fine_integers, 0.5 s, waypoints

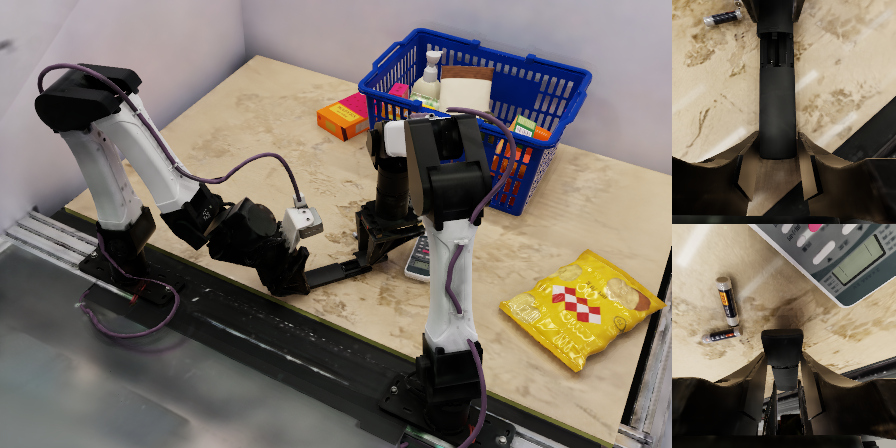R 238 -56 35, -3 0 -100, -66 -76 2, 37. L 134 28 19, 63 -52 -57, -64 -77 -1, 38. Camera -598 -443 950, 65 35 -68, 48 -88 0
23827,-5649,3458,29340,-10956,-398,3723,13366,2753,1905,23888,-8711,12491,3821

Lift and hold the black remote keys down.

23675,-5948,4357,29423,-10744,-148,0,13356,2739,1911,23891,-8717,12489,0
